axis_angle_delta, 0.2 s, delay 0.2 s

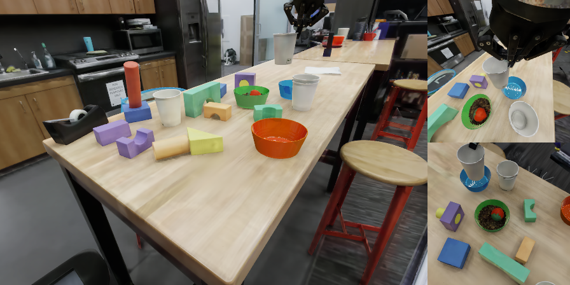R 546 -297 211, 33 -23 -92, -77 -63 -11, 3. Camera 151 420 262, 66 -57 -49, -67 -74 -4

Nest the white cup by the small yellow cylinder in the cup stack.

position: -6.3 2.8 0.4; rotation: 0.15 -0.98 -0.12 2.1; gripper: 0.0
